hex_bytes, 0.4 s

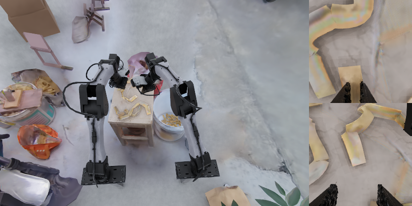R -80 803 572, -53 85 -7, -39 -17 90, 42. L -197 839 618, 17 97 17, 94 -11 -33, 11. Camera 874, 0 86 51, 100 0 0

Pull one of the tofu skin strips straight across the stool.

82B80C85B8097E87E290E7D77E68877FD7EE803FFF
